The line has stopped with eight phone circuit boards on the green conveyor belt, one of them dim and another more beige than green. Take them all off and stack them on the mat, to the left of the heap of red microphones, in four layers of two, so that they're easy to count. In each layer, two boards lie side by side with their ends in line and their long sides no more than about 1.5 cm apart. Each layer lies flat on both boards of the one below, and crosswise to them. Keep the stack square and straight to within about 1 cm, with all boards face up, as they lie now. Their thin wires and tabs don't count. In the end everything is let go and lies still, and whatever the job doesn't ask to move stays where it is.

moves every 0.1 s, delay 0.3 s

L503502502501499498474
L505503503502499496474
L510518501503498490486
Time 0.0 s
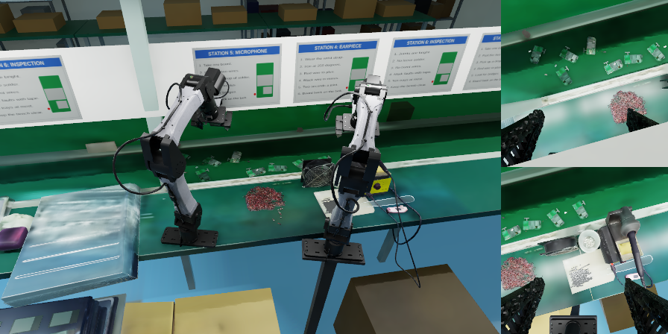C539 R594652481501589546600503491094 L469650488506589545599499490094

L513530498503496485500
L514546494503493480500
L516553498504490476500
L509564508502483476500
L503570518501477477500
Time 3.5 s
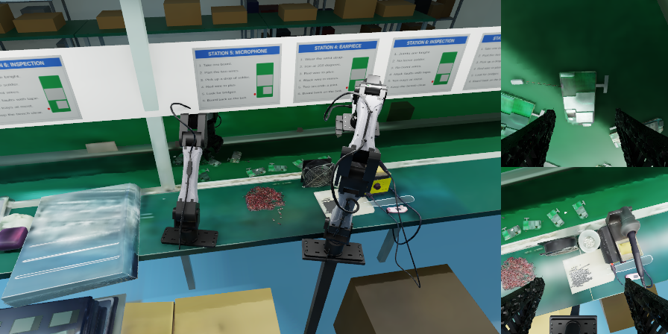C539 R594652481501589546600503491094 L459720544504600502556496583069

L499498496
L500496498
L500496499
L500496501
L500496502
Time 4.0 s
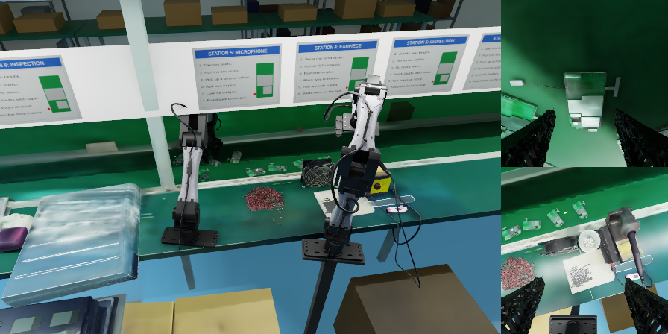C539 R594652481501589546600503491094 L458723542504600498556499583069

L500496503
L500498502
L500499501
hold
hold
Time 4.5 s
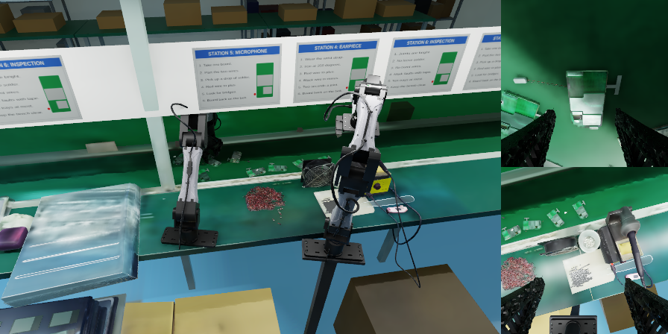C539 R594652481501589546600503491094 L458722542504600497556500583069

L501503503502500500500
L501507505
L501511505
L502515506
L502518505
L502521504
L502520502
L502519501
L502515501
L501513501500500500500
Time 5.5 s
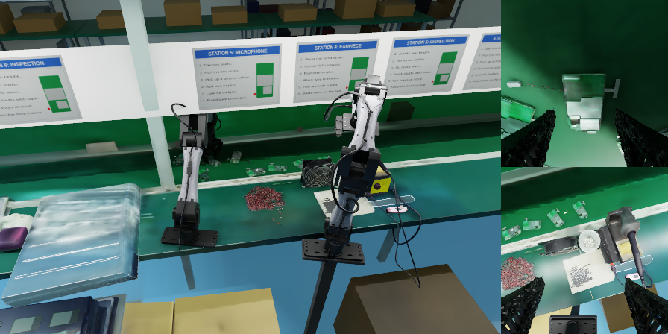C539 R594652481501589546600503491094 L458724543504600498556499583069

L501510502500500500482
L501510502500500500482
L502509502501500500491
L501508502
L501508502
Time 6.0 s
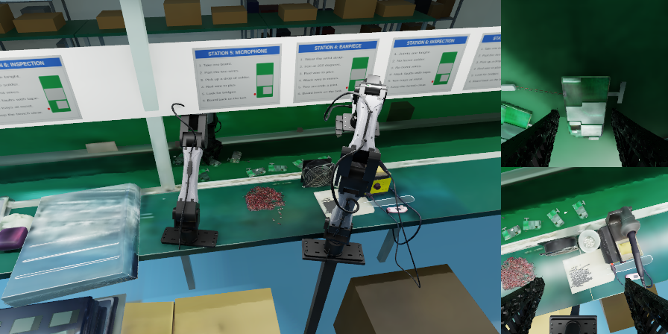C539 R594652481501589546600503491094 L458726542504600497556500583056

L501508501
L501507500500500500483
L501507500500500500484
L500506498499500501491
L500505496498500501492
L500500495498500501492
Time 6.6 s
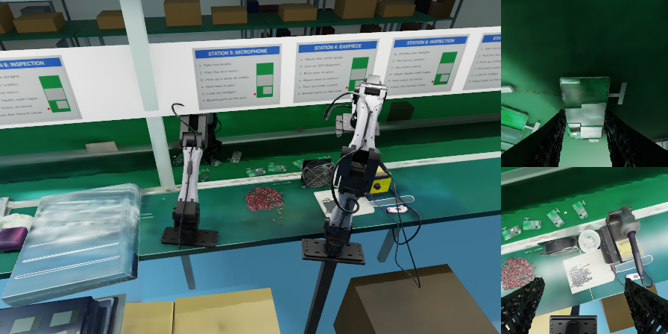C539 R594652481501589546600503491094 L459726543505600498556499583044

L499496495498500501492
L500491496
L500486497
L500484498
L500481499500500501490
L500486498
L500490496
L500490496
L500490496
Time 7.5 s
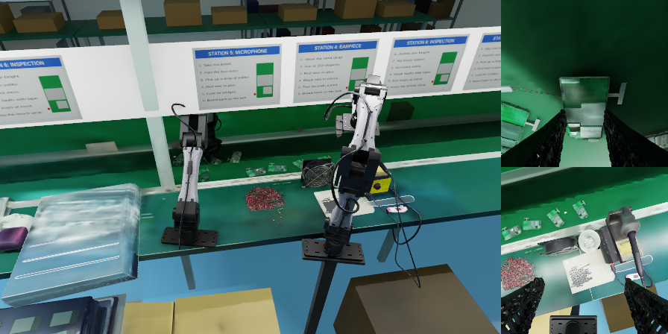C539 R594652481501589546600503491094 L459724544505600499555498583043

L500490496
L499490496
L499491497
L499492498
L499494499
L499495500
L499496501
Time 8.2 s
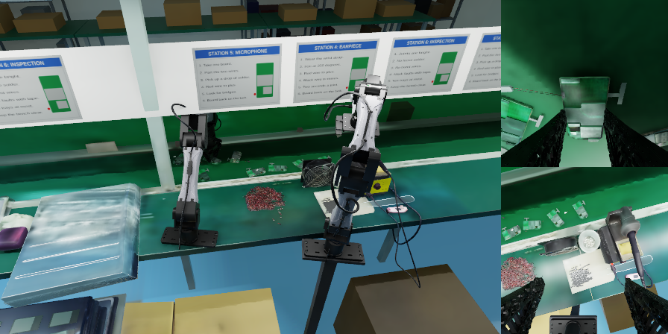C539 R594652481501589546600503491094 L458723543505600498555499583043

L499496502
L499496502
L499496502
L499497502
L500497501
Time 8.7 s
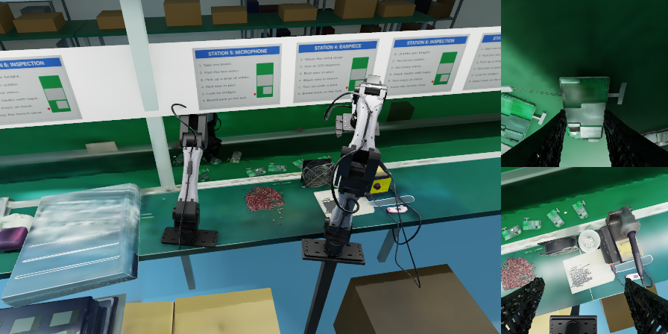C539 R594652481501589546600503491094 L458723543505600497555500583043

L500497501
L500497501
L500497501
L500497501
L500498501
L500498501
L500497501
L500498501
L500498501
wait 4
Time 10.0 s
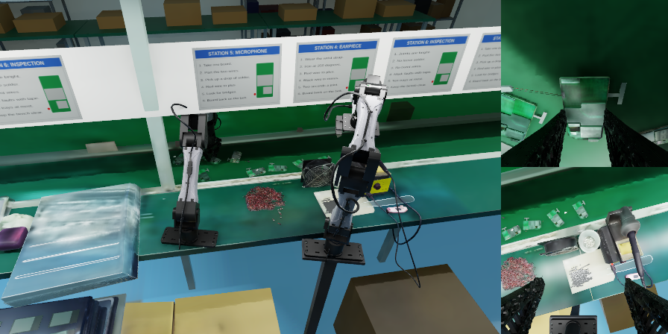C539 R594652481501589546600503491094 L458722543504600498555499583043

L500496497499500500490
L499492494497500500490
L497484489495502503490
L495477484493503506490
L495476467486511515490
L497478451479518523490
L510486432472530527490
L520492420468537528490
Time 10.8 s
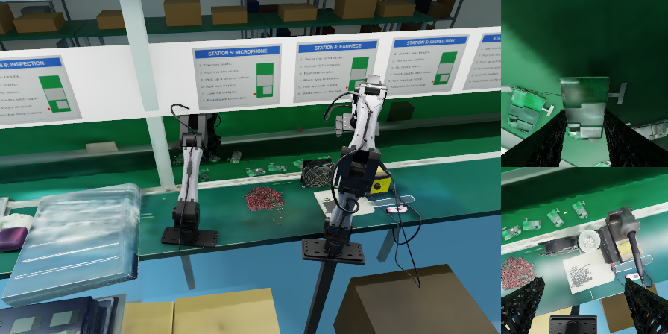C539 R594652481501589546600503491094 L457718542501600496556503583043

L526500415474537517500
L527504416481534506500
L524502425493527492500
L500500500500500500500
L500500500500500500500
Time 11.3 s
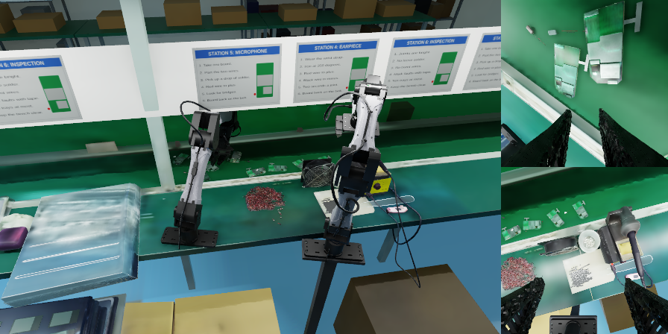C539 R594652481501589546600503491094 L467714515470592474576540551033

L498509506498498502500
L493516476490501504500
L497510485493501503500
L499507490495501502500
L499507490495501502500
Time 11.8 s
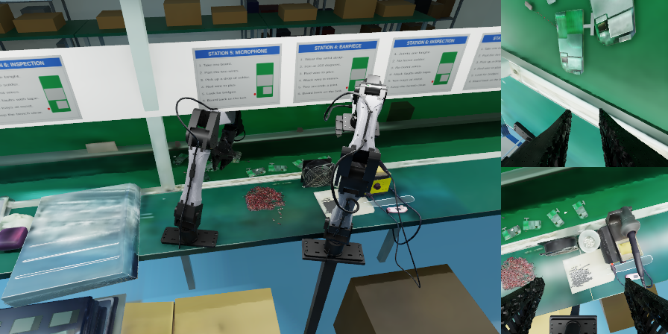C539 R594652481501589546600503491094 L469711507469592477582538543033

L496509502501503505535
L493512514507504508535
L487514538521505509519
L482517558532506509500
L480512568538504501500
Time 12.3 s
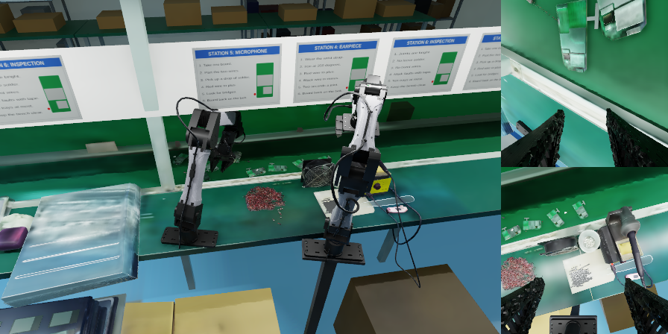C539 R594652481501589546600503491094 L468712506467591476582540541058

L480503575542503492500
L477496574539500485500
L475493570535499482500
L482502556525500485500
L489512541517501487500
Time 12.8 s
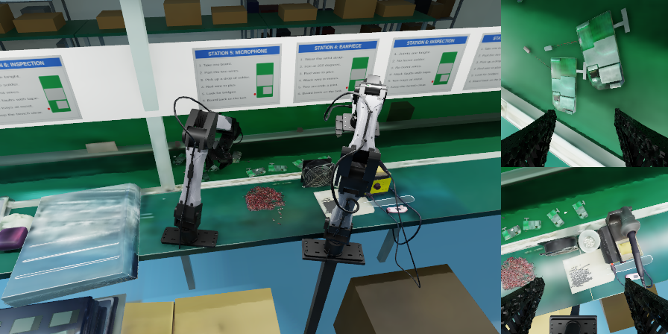C539 R594652481501589546600503491094 L461719519464593506583528549067

L497518527510502492500
L500523518507502495500
L502525511503501497500
L501527506
L500523506
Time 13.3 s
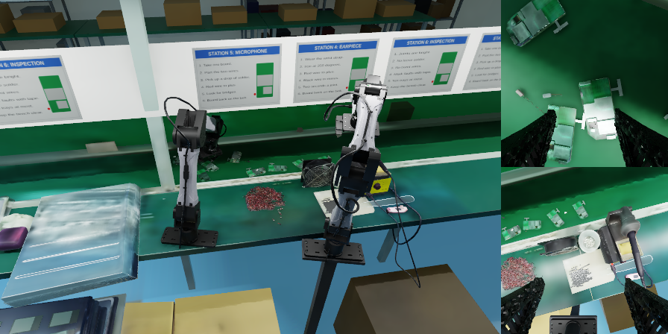C539 R594652481501589546600503491094 L453720531475593526583506556067

L500520506
L500516508
L501516509
L500516508
L500516507
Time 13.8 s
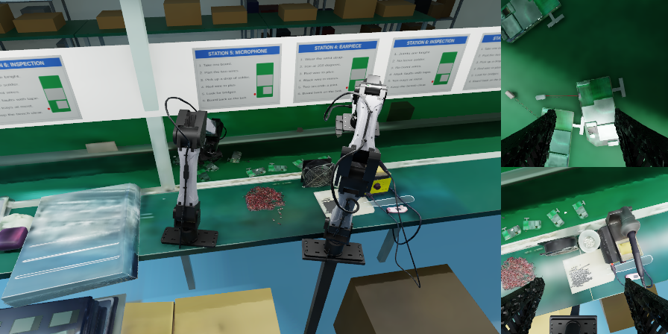C539 R594652481501589546600503491094 L453724530476593527583506555067

L500513506
L500507505
L499505503
L499504501
hold
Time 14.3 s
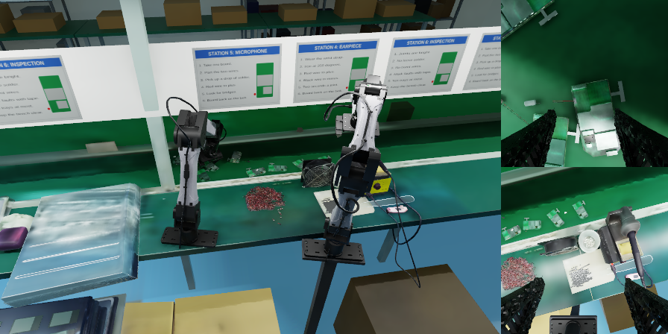C539 R594652481501589546600503491094 L453726532477593527583504555067

hold
L500500498
L500500498
L500500498
L500500498
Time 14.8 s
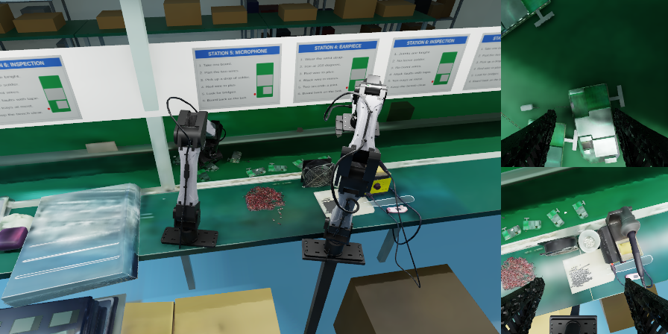C539 R594652481501589546600503491094 L453727533478593529583503555067

L500500498
L500500498
L500500498
L500500498
L501502504501500499500
L502503510504499498500
L502505511504499497500
L502506512505499497500
L502506509503499498485
L501506506502499498485
L500506503501499499474
L499505501500499500482
L499505500499499500489
L499504499499499500489
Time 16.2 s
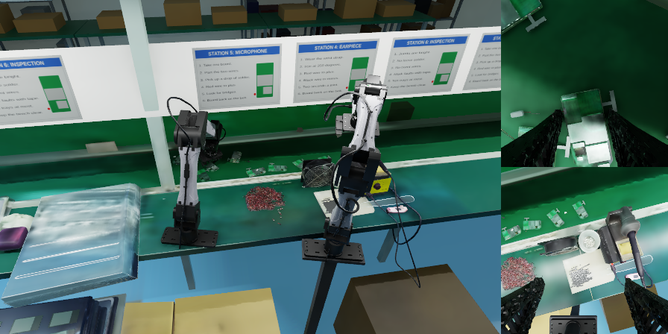C539 R594652481501589546600503491094 L454728535480593532583499555050

L499501499499499500489
L498497498
L498492498
L498487498
L499484501
L499481502
L499482503
L500483505
L500483507504499499490
L500483508504499499490
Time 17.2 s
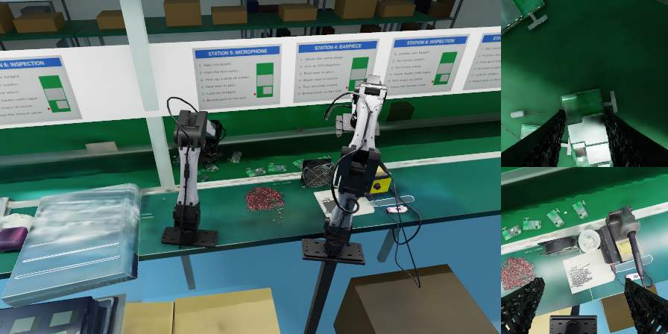C539 R594652481501589546600503491094 L453728534480593530583500555046

L500483508504499499490
L500483508504499499490
L500483508504499499490
L501485508504499499490
L501488506504499500490
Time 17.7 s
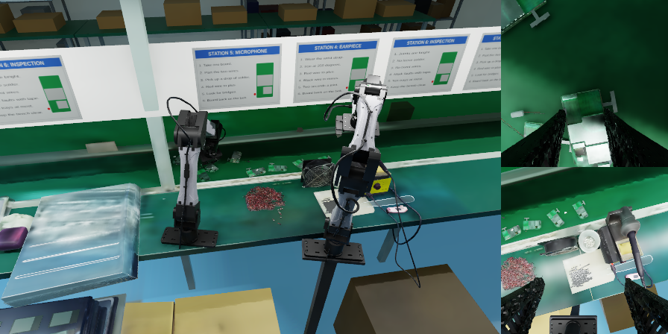C539 R594652481501589546600503491094 L453727534480594529583501555046

L501490504503499500490
L501492502
L500495501
L500498501
hold
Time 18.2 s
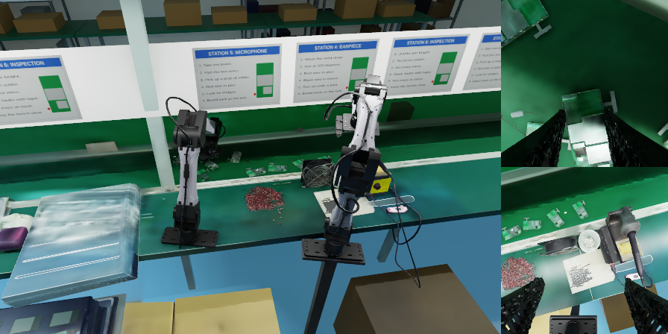C539 R594652481501589546600503491094 L453724536480593531583499556046

hold
hold
hold
L500497498499501500490
L499494496498501501490
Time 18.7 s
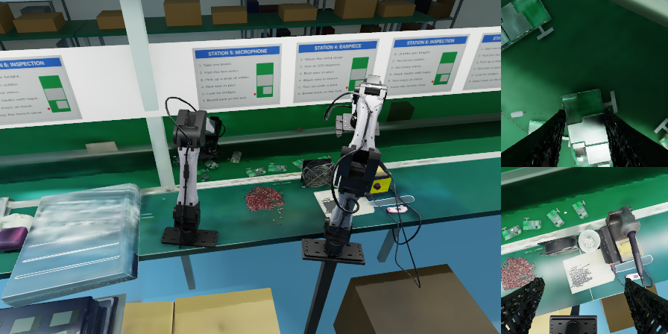C539 R594652481501589546600503491094 L453723535480593531583499556046

L501486496
L502478496500503500490
L508474484502508500490
L515474472502513500490
L524486445500520500490
L534499428498525500490
L537509416496528500490
